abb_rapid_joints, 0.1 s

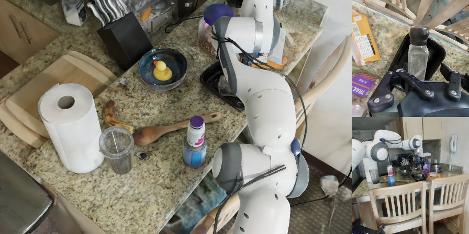R joints -32 46 21 -51 -16 95 -76, 705 -278 120, -1 -3 -100, -86 50 -1, 78. Camera -87 154 1124, 56 -13 -82, -23 -97 0
MoveAbsJ [-32.2,45.6,21.1,-51.5,-15.5,95.2,-76.5], vmax, fine, tool0;
g_MoveTo 78.3;

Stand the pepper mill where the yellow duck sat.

MoveAbsJ [-32.3,45.7,20.8,-52.8,-16.2,97.2,-76.4], vmax, fine, tool0;
g_MoveTo 77.7;
